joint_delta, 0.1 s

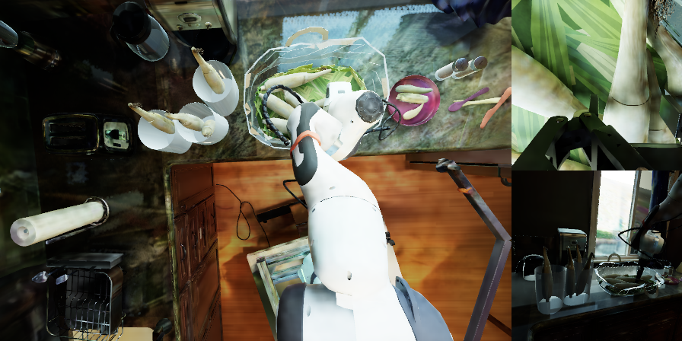R joints 16 30 -33 -121 44 147 -77, 575 -157 247, 15 9 -98, -47 88 1, 60. Camera 490 51 1066, -4 9 -100, -31 -95 -7

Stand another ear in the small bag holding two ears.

R480520521519525506477499
